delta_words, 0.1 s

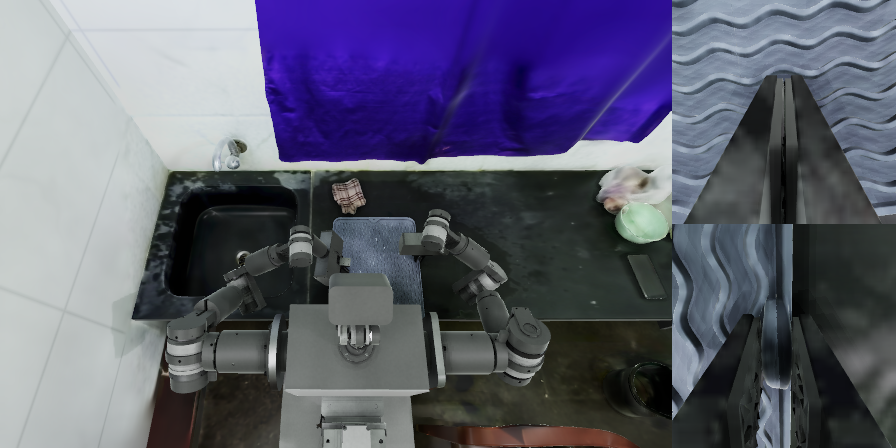R 280 1189 476, 0 100 1, 100 0 0, 9. L 22 1188 428, 42 91 -4, -13 1 -99, 0. Camera 1208, -1 89 46, 100 1 0

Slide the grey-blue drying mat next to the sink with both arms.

R left 13 tipaway 0 close 9 L left 14 cw 1 tipleft 2
